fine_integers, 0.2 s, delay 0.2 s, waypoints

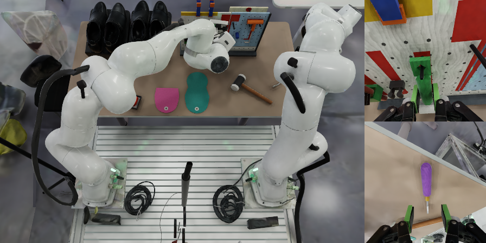R 477 -556 75, -23 38 -89, -85 -53 0, 44. L 608 -135 153, 84 -1 -54, -1 -100 0, 20. Camera -262 12 1175, 39 0 -92, 0 -100 0
47726,-55554,7480,-24944,13909,5851,4431,60850,-13514,15331,27558,-129,14993,2022

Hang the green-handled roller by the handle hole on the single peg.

47727,-55054,5480,-24943,13982,5771,4459,61050,-13514,15331,27698,-252,14907,3
